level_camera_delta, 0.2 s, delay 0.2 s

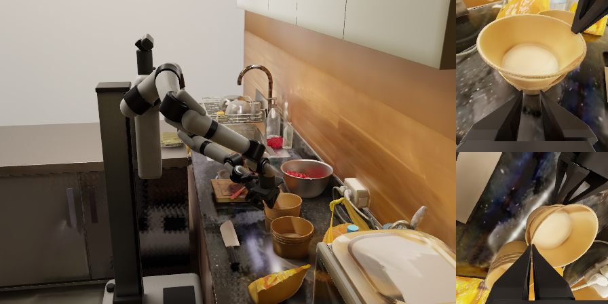R 150 733 1458, 16 97 17, 65 -23 72, 2. L 158 803 1569, 50 50 -71, -82 0 -58, 30. Camera 846, 0 34 94, 100 0 0

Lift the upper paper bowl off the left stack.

R500467500499499501498 L501500495500500500499
